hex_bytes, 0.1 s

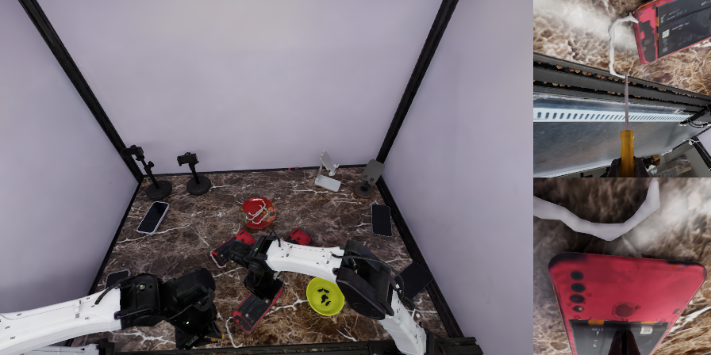R -41 804 232, -8 98 -19, 82 -4 -57, 0. L -149 695 110, 46 86 -21, 79 -30 54, 11. Camera 826, -2 73 68, 100 3 0

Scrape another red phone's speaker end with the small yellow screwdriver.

8008008008037FF810FFF7FD803802800800800FFF
